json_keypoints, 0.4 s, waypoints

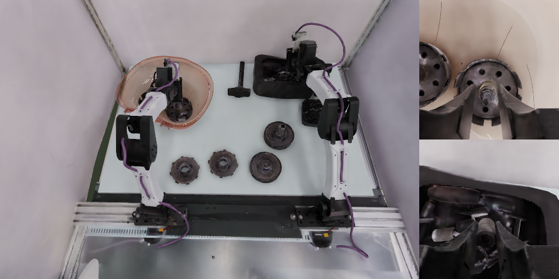R 671 -246 118, 88 9 -47, 11 -99 2, 24. L 507 273 109, 72 -5 -69, -6 -100 1, 29. Camera -156 64 950, 46 6 -88, 2 -100 -6
{"right": {"points": [566.0, -255.9, 175.2, 668.8, -224.0, 118.0, 673.4, -267.3, 118.7]}, "left": {"points": [420.5, 278.6, 191.6, 505.7, 248.0, 109.1, 508.8, 297.4, 108.8]}}

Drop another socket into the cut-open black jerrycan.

{"right": {"points": [566.3, -258.7, 157.9, 670.3, -239.7, 100.4, 672.0, -259.6, 100.4]}, "left": {"points": [415.7, 279.4, 184.9, 495.6, 248.8, 96.8, 498.9, 300.2, 97.0]}}
